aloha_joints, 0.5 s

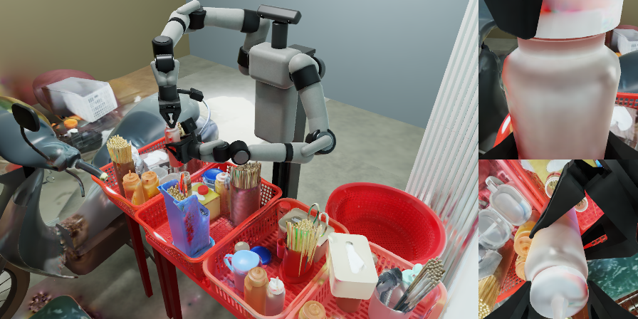R joints -98 33 -80 -78 9 -20 -80, 475 -62 416, 1 0 -100, 57 82 1, 37. L joints -18 34 -31 -112 33 11 -44, 476 -69 331, 17 -98 -9, -99 -17 0, 43. Camera 1093 812 983, -61 -56 -56, -68 74 0
[-0.322, 0.587, -0.542, -1.951, 0.571, 0.183, -0.770, 0.47, -1.708, 0.571, -1.402, -1.354, 0.164, -0.343, -1.398, 0.41]

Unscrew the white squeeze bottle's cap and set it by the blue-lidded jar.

[-0.318, 0.583, -0.546, -1.955, 0.574, 0.182, -0.769, 0.00, -1.868, 0.725, -1.469, -1.578, 0.271, -0.196, -1.355, 0.00]
